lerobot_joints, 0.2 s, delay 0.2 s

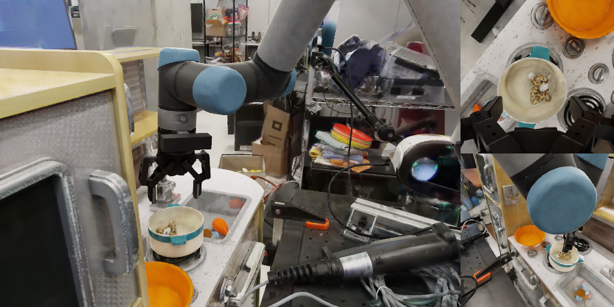R joints -209 -55 111 -147 -85 195, 571 -142 140, 6 6 -100, 70 71 9, 85. Camera 224 410 483, 35 -87 -36, -93 -37 0
{"j1.pos": -209.2, "j2.pos": -55.2, "j3.pos": 111.1, "j4.pos": -147.4, "j5.pos": -85.3, "j6.pos": 195.4, "grip.pos": 100}

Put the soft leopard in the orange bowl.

{"j1.pos": -208.8, "j2.pos": -52.9, "j3.pos": 111.5, "j4.pos": -151.6, "j5.pos": -85.4, "j6.pos": 194.5, "grip.pos": 52}
